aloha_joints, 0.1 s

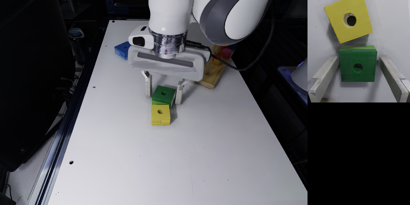R joints 6 23 2 -132 -1 156 -18, 521 68 18, 0 0 -100, 94 -33 0, 78. Camera 566 465 412, -3 -69 -73, -100 2 1
[0.102, 0.399, 0.028, -2.298, -0.023, 2.716, -0.306, 1.00]

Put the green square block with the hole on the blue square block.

[0.102, 0.399, 0.028, -2.298, -0.023, 2.716, -0.306, 0.49]
